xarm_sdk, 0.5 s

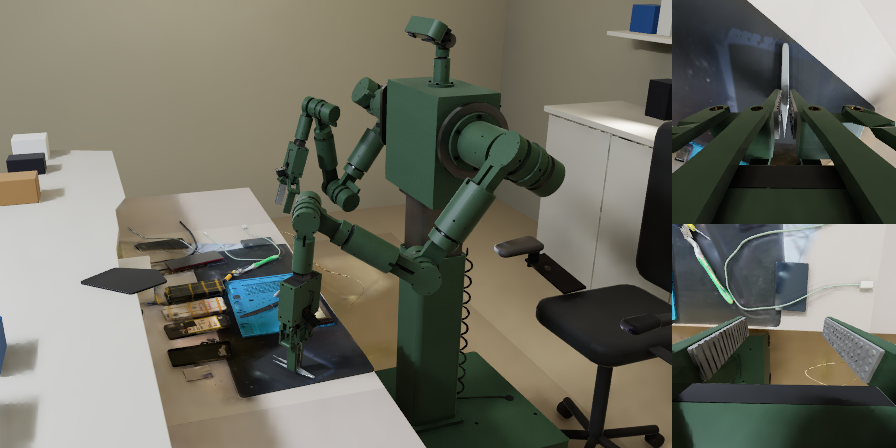R 315 -440 113, 29 0 -96, -1 -100 -1, 85. L 511 335 24, 6 -10 -99, 83 55 0, 9. Camera 901 1677 860, -32 -88 -34, -94 34 0
right.set_servo_cartesian([315.1, -439.7, 113.0, -179.6, -16.7, -0.9])
right.set_gripper_position(850)
left.set_servo_cartesian([510.8, 335.2, 24.4, -179.8, 6.8, 123.5])
left.set_gripper_position(87)

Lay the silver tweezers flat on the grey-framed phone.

left.set_servo_cartesian([485.5, 283.1, 70.4, -179.9, 7.1, 115.0])
left.set_gripper_position(15)
